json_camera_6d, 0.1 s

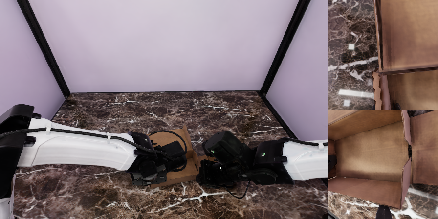R 111 223 547, -47 46 75, 88 31 36, 0. L -50 225 590, -5 43 90, 99 -6 9, 14. Camera 580, -1 -76 -65
{"right": {"position": [0.111, 0.223, 0.547], "rotation": [0.066, -0.834, 0.548, 0.881, 0.306, 0.360], "gripper": 0.000}, "left": {"position": [-0.050, 0.225, 0.590], "rotation": [-0.093, -0.903, 0.421, 0.994, -0.062, 0.086], "gripper": 0.014}}

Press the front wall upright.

{"right": {"position": [0.111, 0.222, 0.547], "rotation": [0.066, -0.834, 0.548, 0.881, 0.306, 0.360], "gripper": 0.000}, "left": {"position": [-0.050, 0.224, 0.591], "rotation": [-0.095, -0.906, 0.413, 0.994, -0.064, 0.089], "gripper": 0.014}}
